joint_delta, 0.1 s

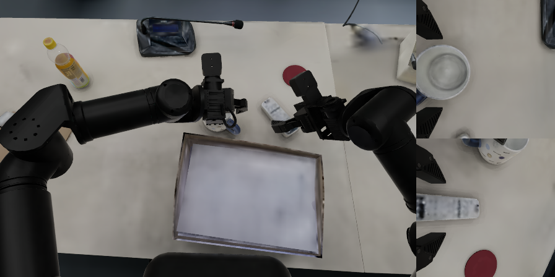R joints -36 -50 29 -109 -66 78 -4, 508 -218 51, 39 28 -88, 60 -80 1, 85. L joints -89 23 -100 -90 154 13 73, 513 -9 76, 26 1 -96, 5 -100 1, 108. Camera 149 -10 848, 33 4 -94, 2 -100 -3

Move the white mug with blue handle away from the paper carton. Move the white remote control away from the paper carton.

R489505532524495477490499 L510494491518490504487500
